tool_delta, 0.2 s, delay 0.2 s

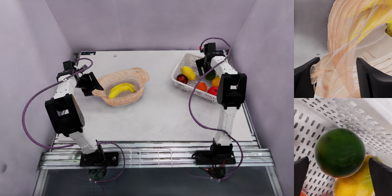R 384 877 703, 25 84 48, 93 -34 10, 83. L -305 831 543, 36 83 44, 83 -49 26, 52. Camera 949, -2 86 51, 100 2 0

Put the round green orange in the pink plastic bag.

R491501520500502500501 L500500500500500500460
